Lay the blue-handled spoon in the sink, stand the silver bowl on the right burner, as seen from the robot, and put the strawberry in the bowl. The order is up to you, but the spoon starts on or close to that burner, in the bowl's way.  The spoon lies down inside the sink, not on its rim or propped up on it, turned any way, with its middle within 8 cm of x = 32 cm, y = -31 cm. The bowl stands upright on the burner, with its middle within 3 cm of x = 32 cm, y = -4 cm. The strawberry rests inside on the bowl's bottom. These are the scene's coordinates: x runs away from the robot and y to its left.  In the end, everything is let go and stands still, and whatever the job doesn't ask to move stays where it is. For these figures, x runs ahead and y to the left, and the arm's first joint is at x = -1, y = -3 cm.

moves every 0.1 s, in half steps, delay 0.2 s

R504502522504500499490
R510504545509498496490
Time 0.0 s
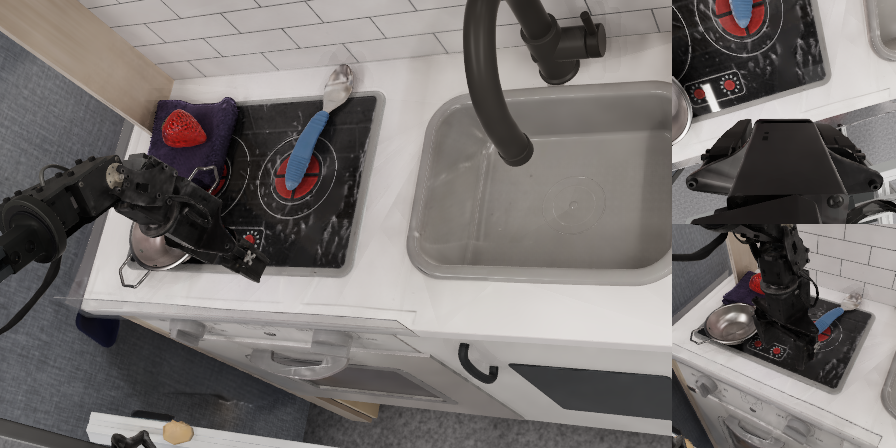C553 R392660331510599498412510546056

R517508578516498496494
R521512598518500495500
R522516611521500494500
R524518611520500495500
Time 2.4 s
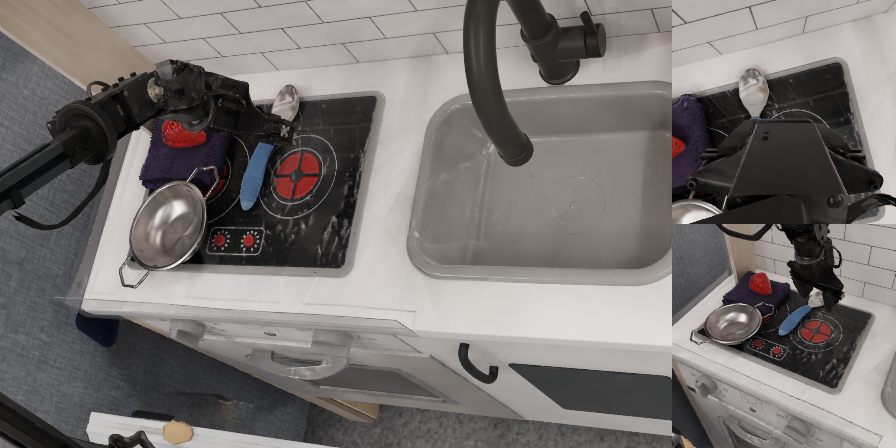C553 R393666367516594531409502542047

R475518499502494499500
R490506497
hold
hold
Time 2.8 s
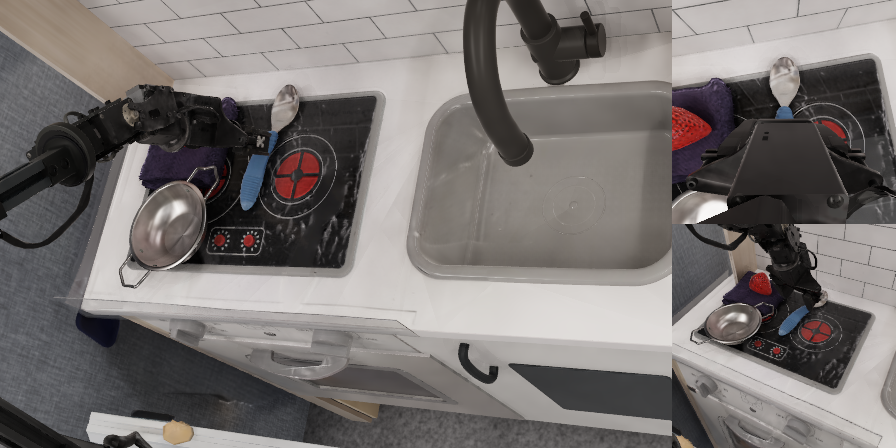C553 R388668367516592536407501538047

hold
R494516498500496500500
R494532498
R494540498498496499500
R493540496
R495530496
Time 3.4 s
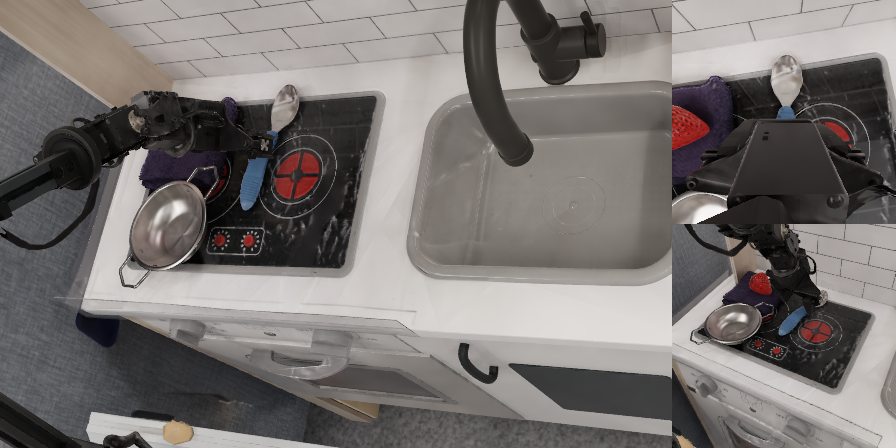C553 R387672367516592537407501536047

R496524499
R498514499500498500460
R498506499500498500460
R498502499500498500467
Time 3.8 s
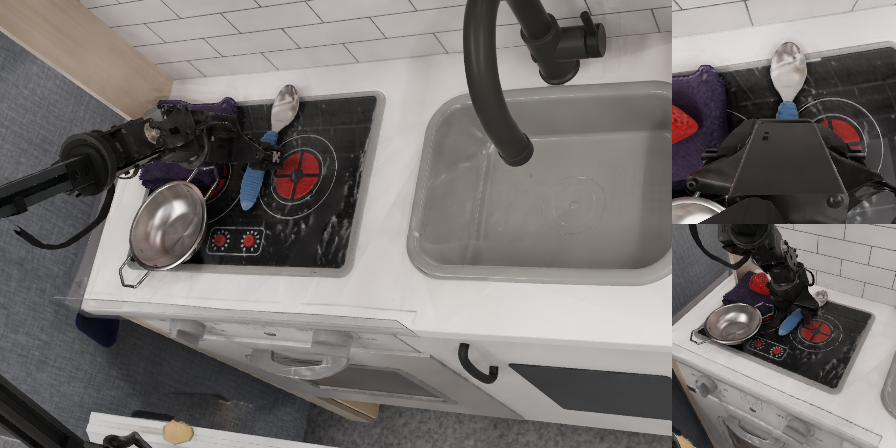C553 R387677367515592536407502536034

R500502500500500500479
R498502499500500500480
R498502499500498500480
R500476500
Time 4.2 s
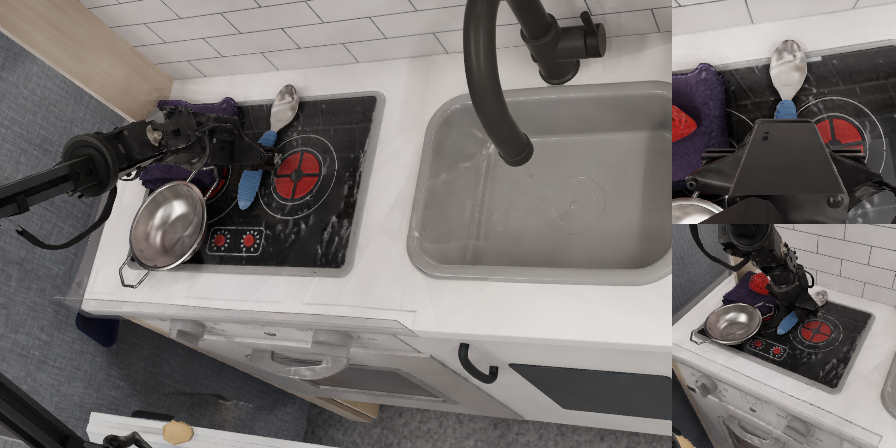C553 R387677367515592536407502536022

R500448500
R499438502
R498434506
R499458504
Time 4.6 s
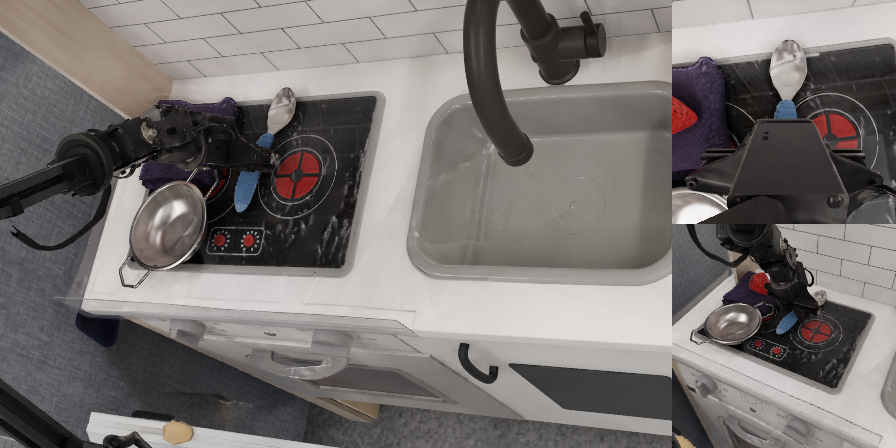C553 R387672366516593534406503534022

R499478504
R499492504
R499492504
R499494502
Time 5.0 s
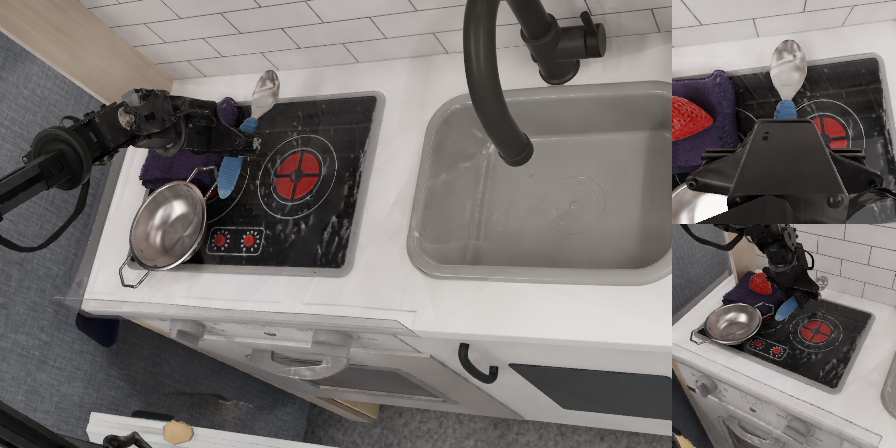C553 R387668366516592535406503535022

R499496502
hold
hold
hold
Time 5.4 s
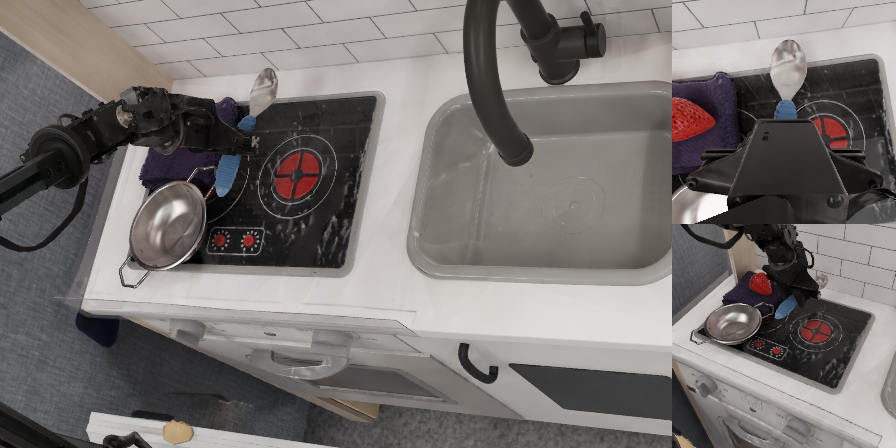C553 R387667366515592535406502535022

R523502492500506500490
R547504480498512499490
R580506469500522500490
R608512457500530500490
R622514452500532500490
R627512452500534500490
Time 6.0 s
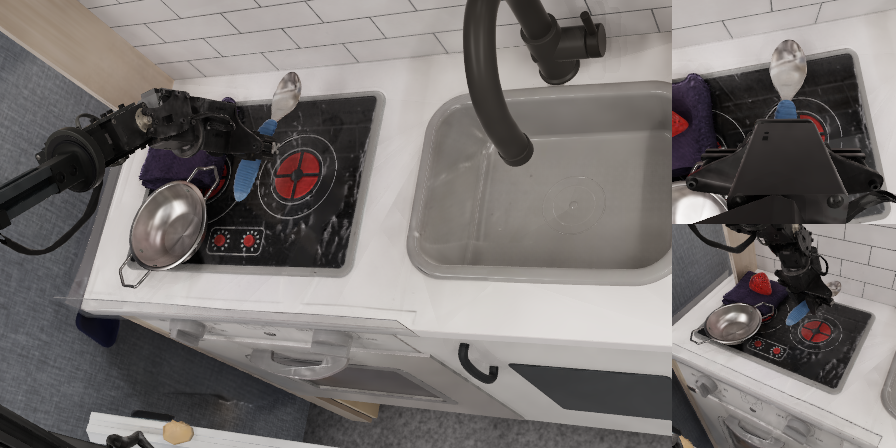C553 R398668362519593533410503544022

R627512452502534501490
R626516447500534500490
R626516445500534500490
R624518447499532502490
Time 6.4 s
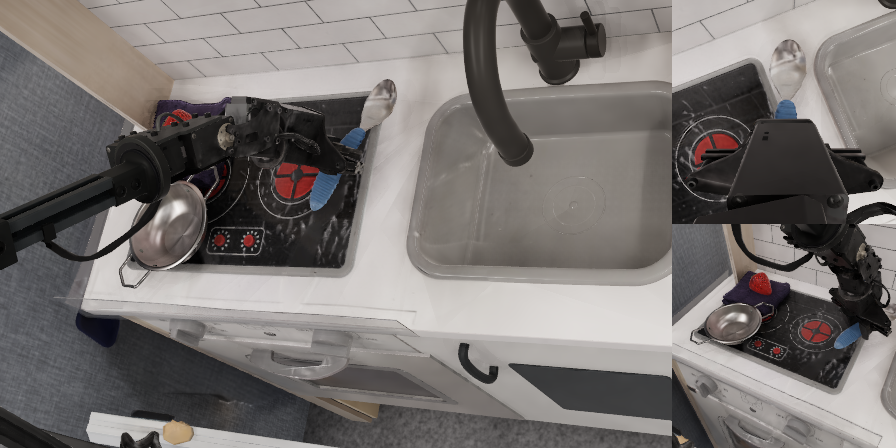C553 R421668353526592530420503560022

R607526456500530500490
R590532464500530500490
R557552477499524502490
R534566489499520502490
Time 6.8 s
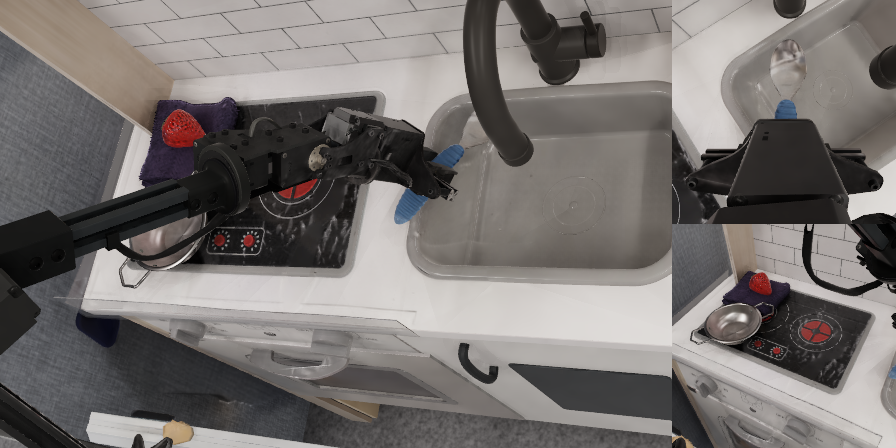C553 R440672345530592525432502574022

R523580494498510501490
R520584497
R516566496
R512550493
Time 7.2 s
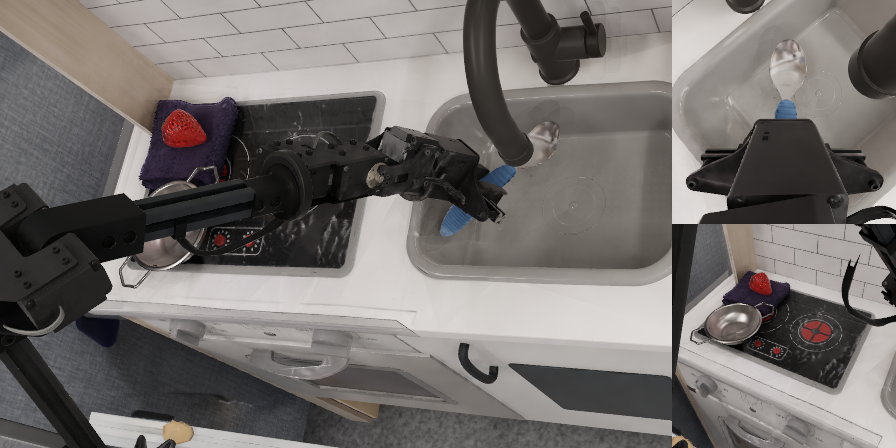C553 R446685346532592523439501579022

R512534493
R512528495
R508520494498500499516
R506510495498500499516
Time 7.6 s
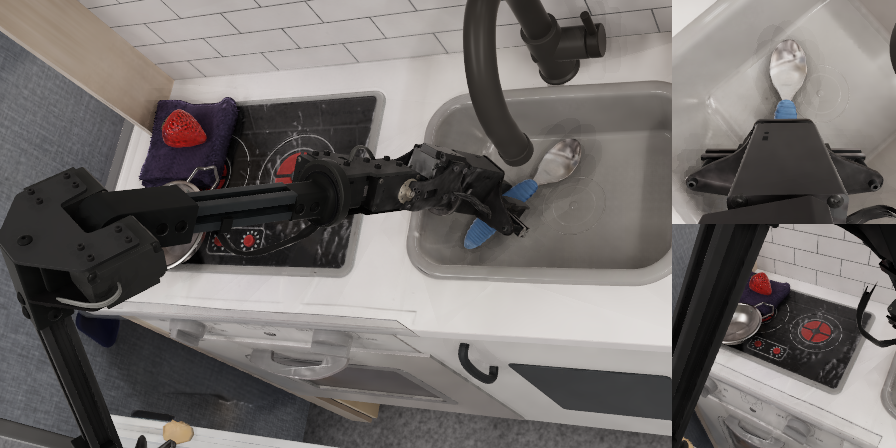C553 R447692345531592523439501579022

R506504495501502498513
R506504495
R504506495
R504506495
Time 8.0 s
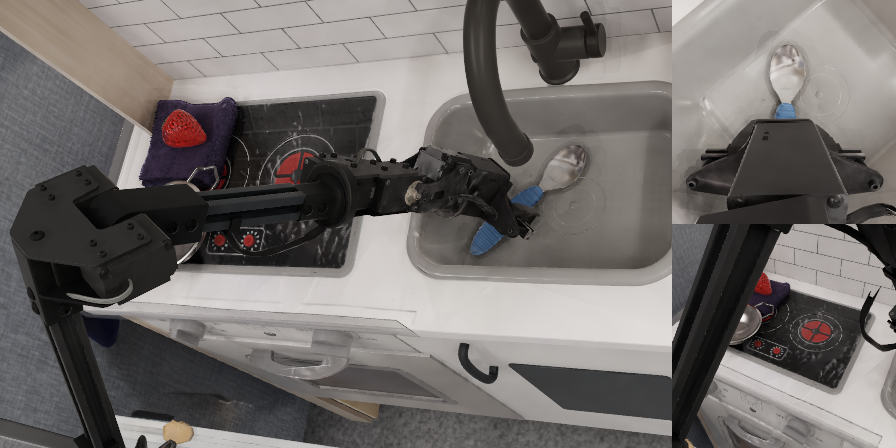C553 R448692346532592523440501580036

R503504497
R501504496
hold
hold
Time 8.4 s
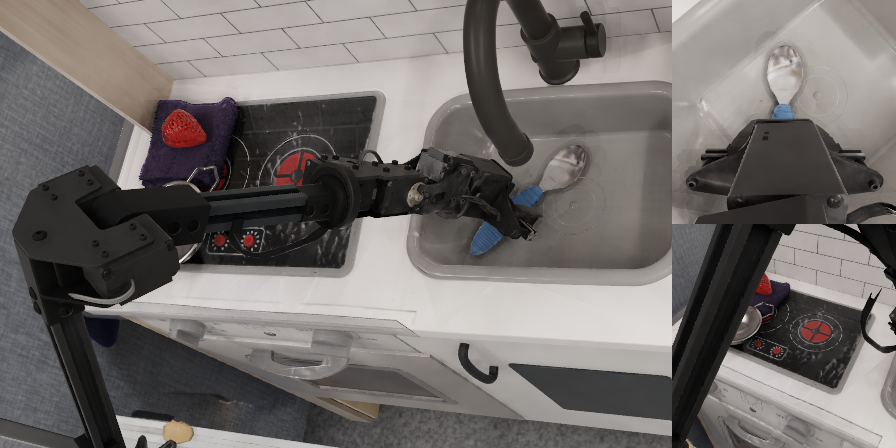C553 R448693345532592522440502580036

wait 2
R494476500
R488454497
R480422496498490508500
R477394500498480514500
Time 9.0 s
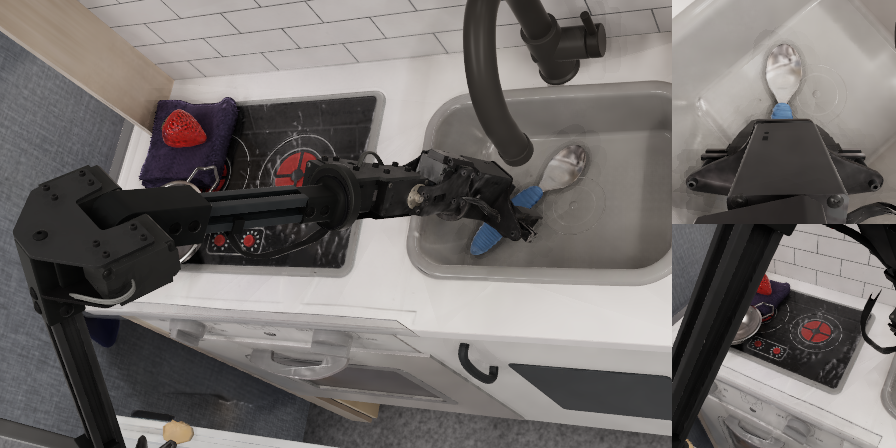C553 R447691344531593521440502580036

R465400504501476517500
R456418502501476517500
R426446505501474519500
R397464510500472521500
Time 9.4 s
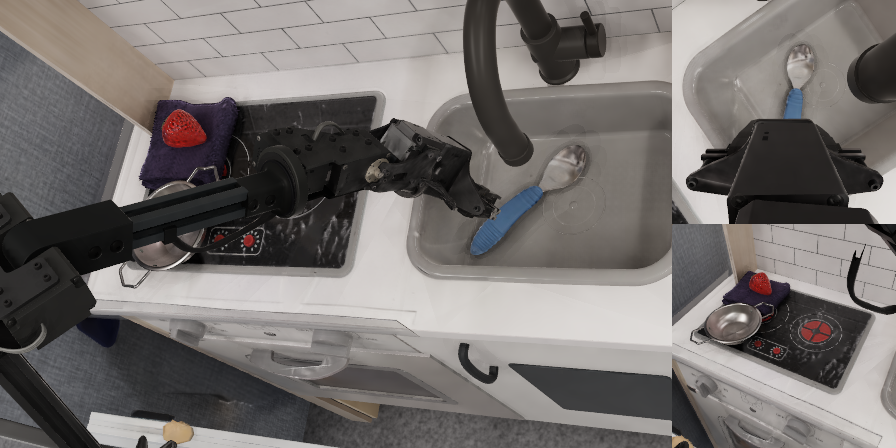C553 R441674344517596522428497569036

R376480510497468524500
R366482515497464524500
R364486515497464524500
R364486515499464525500
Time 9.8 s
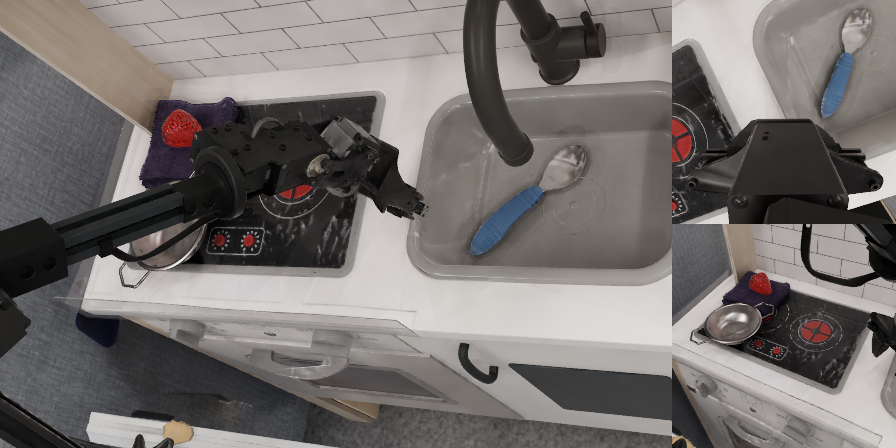C553 R420670344498598522418486556036

R363488512499464525500
R366488511499462525500
R370488510497464524500
R377488508498466522500
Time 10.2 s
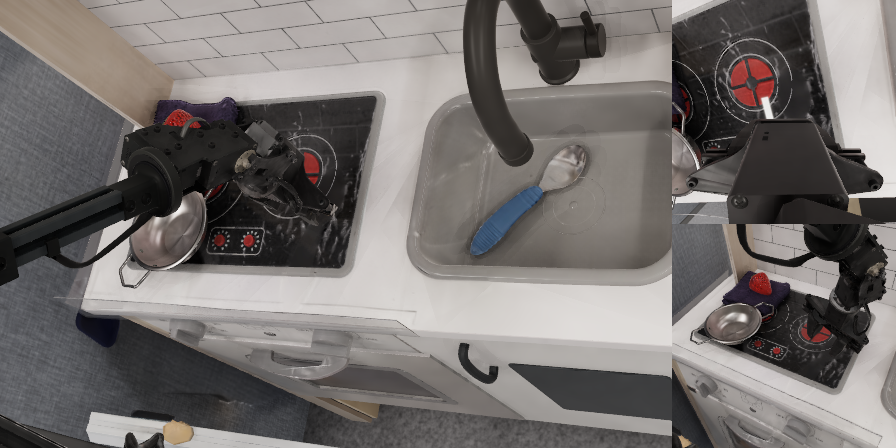C553 R396669346478596517411473537036

R403490505499474516500
R429492502499480512500
R459494498500488508500
R479496500501492504500
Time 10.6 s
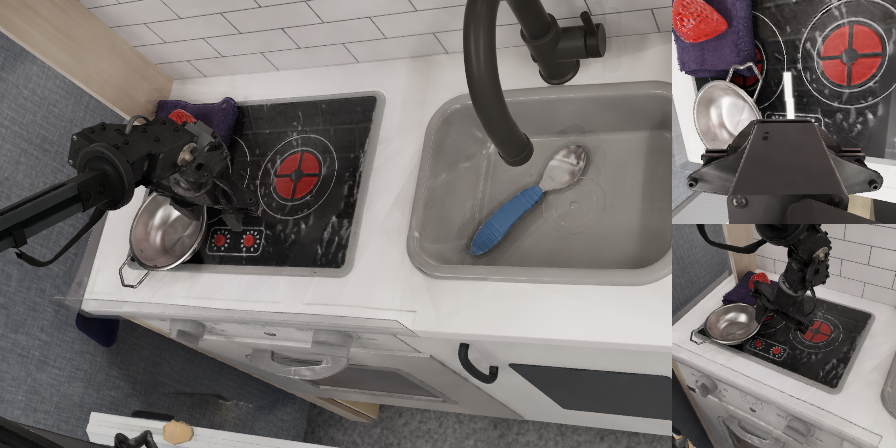C553 R378667348465593511410464524036

R489494501
R491496502
R490494499
R490496499
R492498500
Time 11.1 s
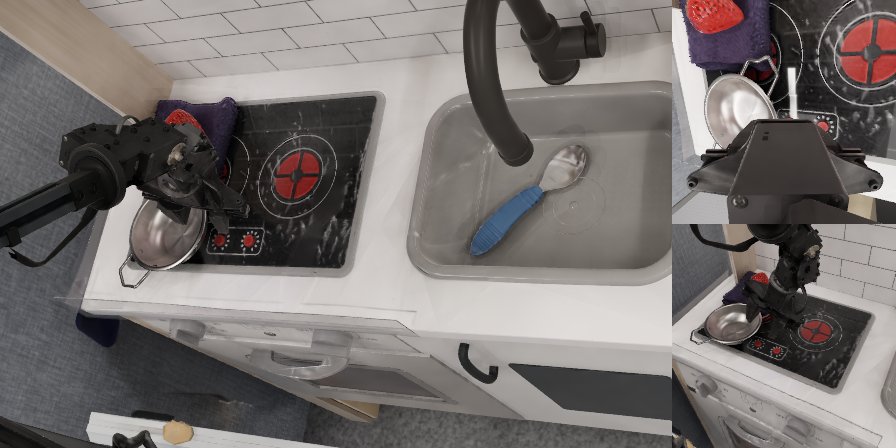C553 R377667348464593510410463522036

R496498501
hold
hold
hold
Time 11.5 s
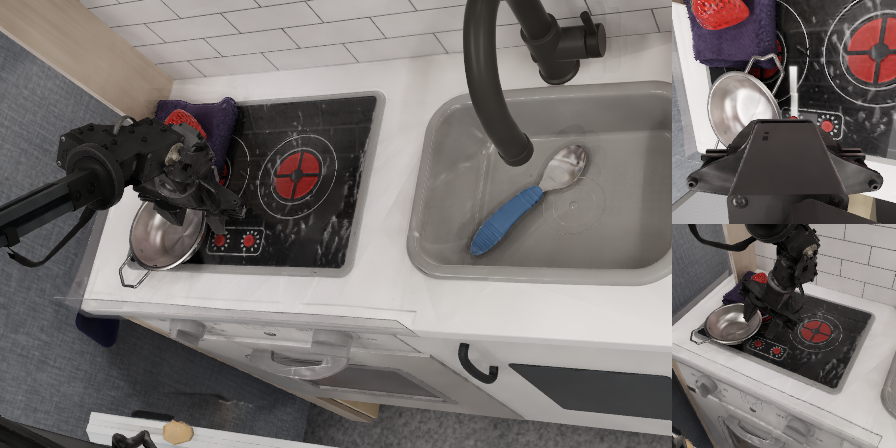C553 R376667348463592510410462521036

R491516502
R484530504
R482536503
R485540500
R487534500
R492526500
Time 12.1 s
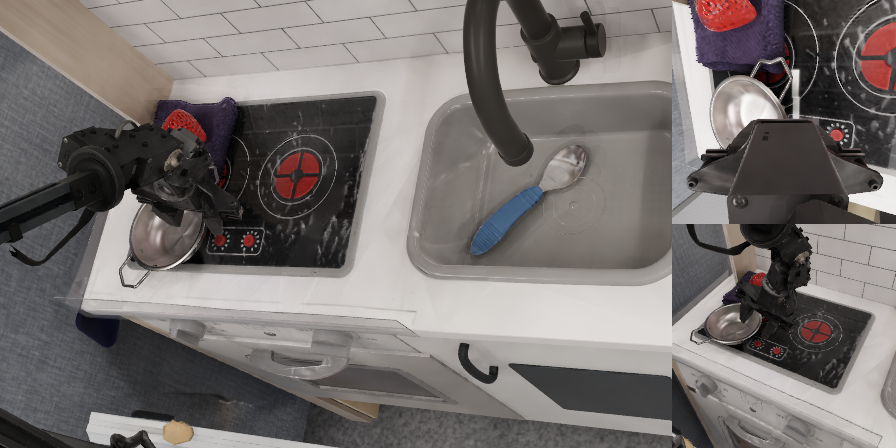C553 R373671349462592511410461519036

R496516499498500499464
R499508498498502499465
R502506501500502500478
R502504501
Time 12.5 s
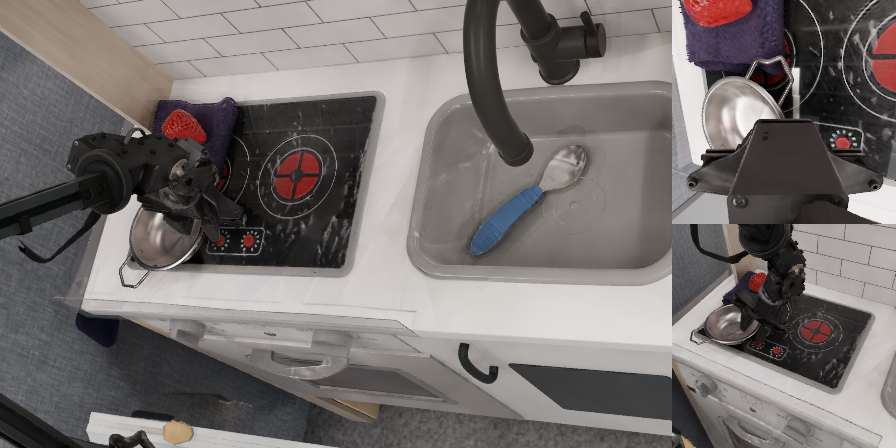C553 R371674349462592511410461519006

R500504500
R502504501
R502484501
R502464501
R502456501
R502454501
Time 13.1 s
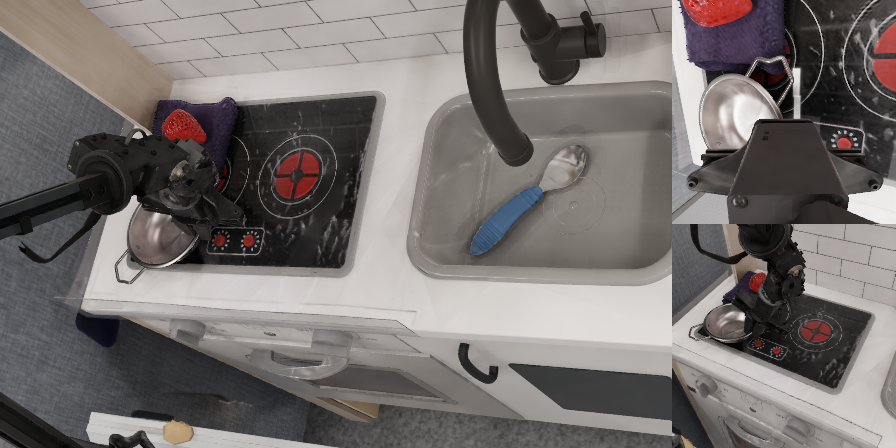C553 R371673348461592509411460522006

R503470503
R503486503
R504494501
R504494501
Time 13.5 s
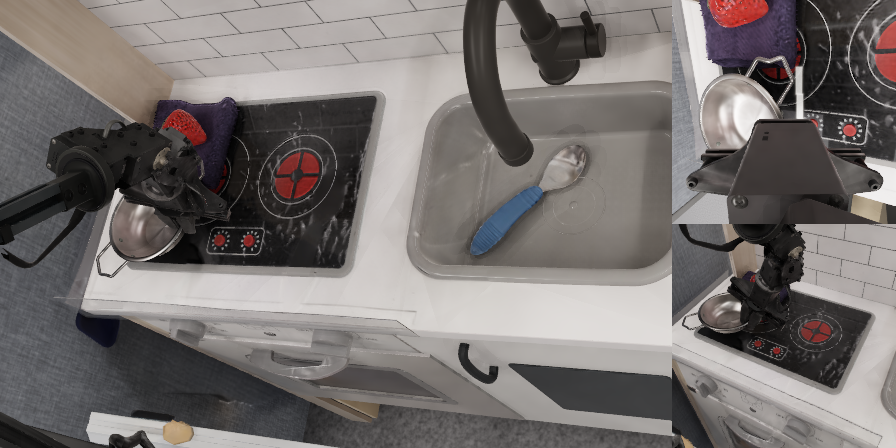C553 R371668349461592510411460521006

R504496501
R502494501
R501494502
hold
hold
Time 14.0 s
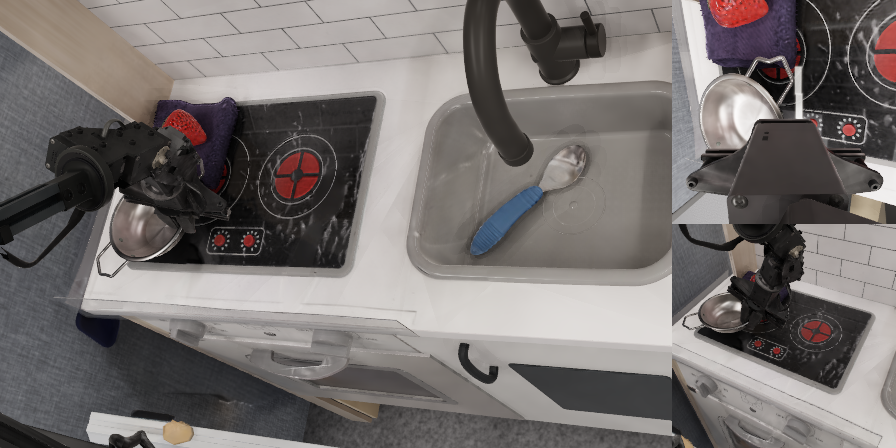C553 R371668349461592510411460521006

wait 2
R525500507501494498496
R550502515500488500496
R585506529500480500496
R613512535498478499496
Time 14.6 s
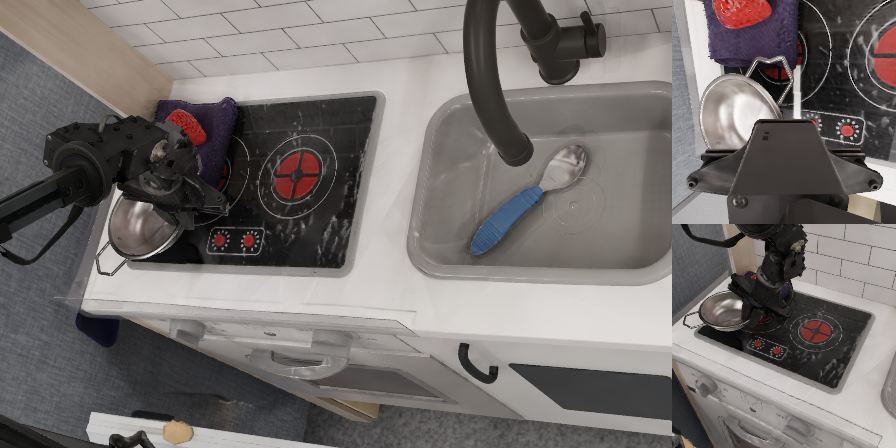C553 R373665351461592510409460515006

R626516539498478499496
R626514539500478500496
R602520530499482502496
R581526522498486501496
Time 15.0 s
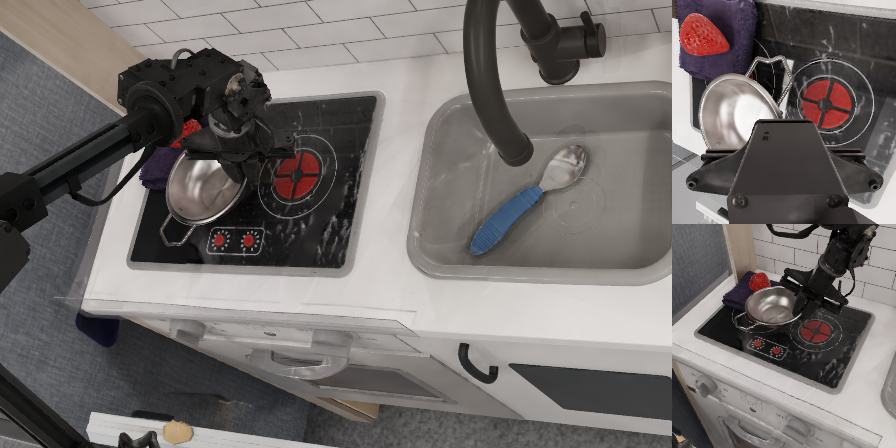C553 R396666358462592503408462497006

R543536508498488501496
R518542501499490502496
R505538497498494501496
R502532499
